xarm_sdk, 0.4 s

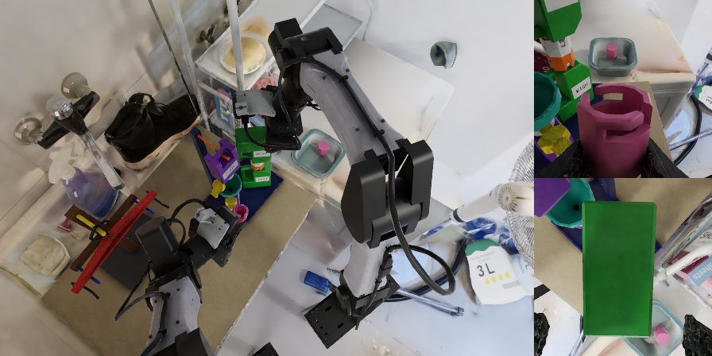R 375 -192 346, 17 28 -94, 87 -50 0, 83. L 278 -36 260, 19 -89 -41, -97 -22 3, 32. Camera 71 30 987, 32 -23 -92, -58 -81 0
right.set_servo_cartesian([374.6, -192.5, 345.9, 179.7, -19.3, 60.2])
right.set_gripper_position(752)
left.set_servo_cartesian([278.2, -36.5, 259.9, 176.1, -65.8, -73.6])
left.set_gripper_position(285)

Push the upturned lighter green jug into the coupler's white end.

right.set_servo_cartesian([363.4, -233.7, 378.0, 173.7, -18.8, 56.7])
right.set_gripper_position(757)
left.set_servo_cartesian([285.9, -41.0, 253.0, 172.4, -60.5, -66.0])
left.set_gripper_position(0)
